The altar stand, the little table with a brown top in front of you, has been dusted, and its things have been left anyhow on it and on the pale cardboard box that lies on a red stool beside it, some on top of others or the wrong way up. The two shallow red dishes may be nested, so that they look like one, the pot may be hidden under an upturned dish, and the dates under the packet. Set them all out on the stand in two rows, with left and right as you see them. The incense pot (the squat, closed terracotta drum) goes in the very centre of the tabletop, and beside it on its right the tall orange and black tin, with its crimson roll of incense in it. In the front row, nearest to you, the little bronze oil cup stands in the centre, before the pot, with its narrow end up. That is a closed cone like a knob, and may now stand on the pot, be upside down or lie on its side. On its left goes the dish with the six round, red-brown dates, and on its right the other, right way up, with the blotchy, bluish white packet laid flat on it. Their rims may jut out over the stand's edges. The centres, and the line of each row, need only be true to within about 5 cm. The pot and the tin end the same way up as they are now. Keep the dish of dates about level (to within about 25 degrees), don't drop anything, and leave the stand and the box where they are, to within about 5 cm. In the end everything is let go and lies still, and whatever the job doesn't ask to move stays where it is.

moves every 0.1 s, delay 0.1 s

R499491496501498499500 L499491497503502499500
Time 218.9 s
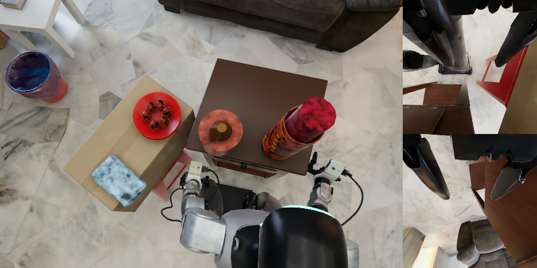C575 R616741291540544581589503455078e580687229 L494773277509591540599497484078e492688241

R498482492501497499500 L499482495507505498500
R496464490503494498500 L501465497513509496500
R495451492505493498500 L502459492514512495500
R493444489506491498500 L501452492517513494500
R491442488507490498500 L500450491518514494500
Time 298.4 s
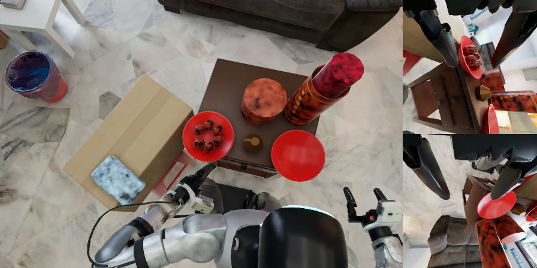C575 R610684259500543590600501500078e586659180 L504699274563547562470588464063e454645220

L482504493500493499500
L482504492500493500500
L486504493500494500500
L486504492499495500500
L484505492499494500500
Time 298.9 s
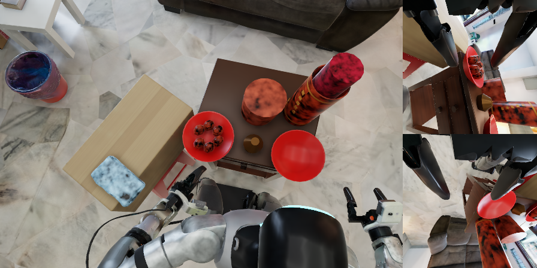C575 R610684259500543590600501500078e586659180 L498699272557545569475589463063e456643214

L482505490499493500500
L482505490500492500500
L482505490500492500500
L481506490499492500500
L486506490498495501500
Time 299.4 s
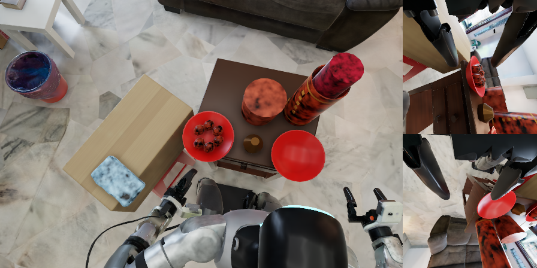C575 R610684259500543590600501500078e586659180 L491699270550542576479591463063e457642211

L486506489498495501500
L485505489499494500500
L482506488499492500500
L482506487499492500500
L482507486498492500500
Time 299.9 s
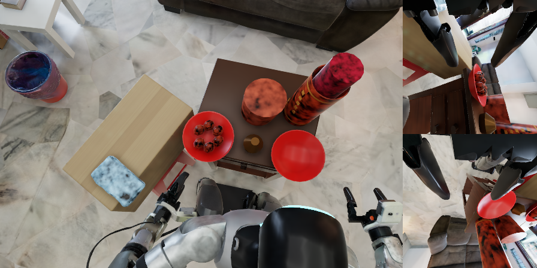C575 R610684259500543590600501500078e586659180 L484700267542539582484592464063e459642208

L482507486498492500500
L487506488497494500500
L487507487497494500500
L486506486498493500500
L483507485498491500500
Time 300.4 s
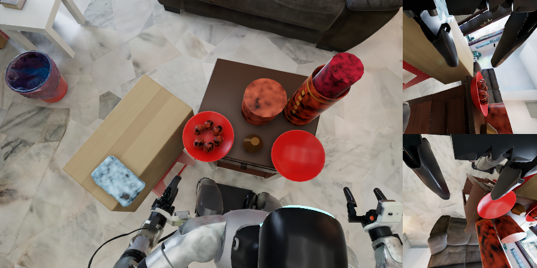C575 R610684259500543590600501500078e586659180 L479701265536538585486592465063e460642206

L482507484498491500500
L482507484498491500500
L482507484498491500500
L487507487497494500500
L487507486497494500500
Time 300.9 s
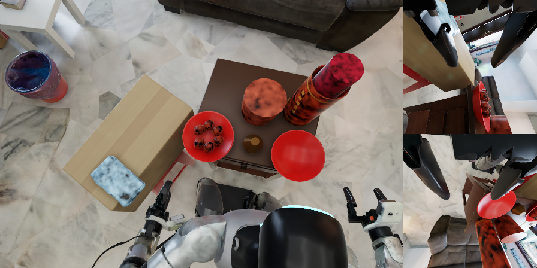C575 R610684259500543590600501500078e586659180 L473702261527536590491593466063e462642203

L486506485498493500500
L483506484498492500500
L482507484498491500500
L482507484498491500500
L482507484498491501500
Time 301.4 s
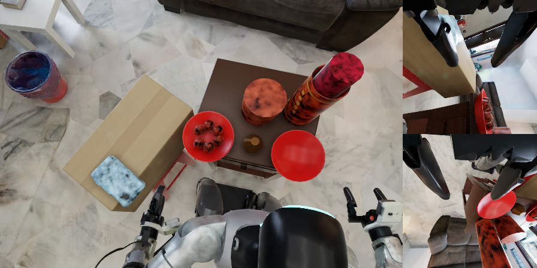C575 R610684259500543590600501500078e586659180 L468703258518534592494594467063e464643202

L483507483498491501500
L483507483498491500500
L483507483498491500500
L482506483498491500500
L482506482498491500500
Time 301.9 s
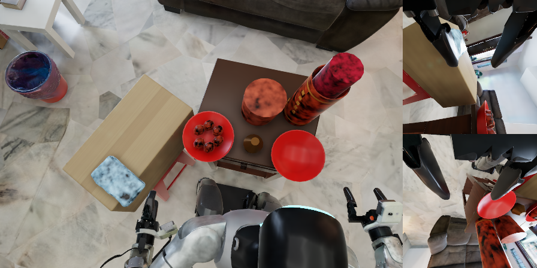C575 R610684259500543590600501500078e586659180 L461704254506531595498595469063e465646200

L482506482498491500500
L482506482498491500500
L482506482498491501500
L482506482498491501500
L482506482498491501500
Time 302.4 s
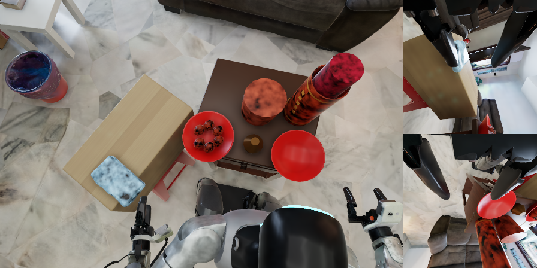C575 R610684259500543590600501500078e586659180 L454705250496528596501596472063e467648199

L482506481498491500500
L482506481498491500500
L483506481498492500500
L484505482498492500500
L485505482497492501500
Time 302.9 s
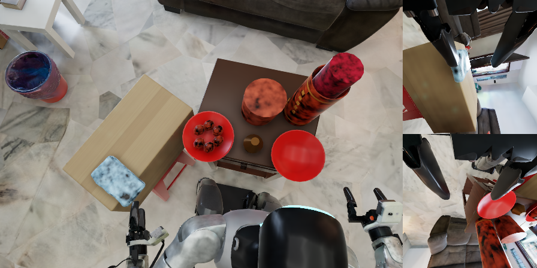C575 R610684259500543590600501500078e586659180 L449706247486525596505597475063e468651199

L486504483497493501500
L487504484497494501500
L487504485497494500500
L488504485497494500500
L489503485497495500500
